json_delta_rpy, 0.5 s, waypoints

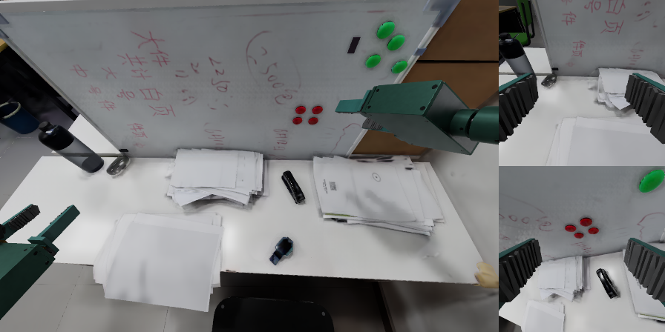R 571 -142 339, 71 39 -59, 1 -84 -54, 79. L 354 466 285, 92 0 -39, 1 -100 3, 80. Camera 257 55 634, 53 7 -85, 5 -100 -4

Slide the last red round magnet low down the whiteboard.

{"done": true}
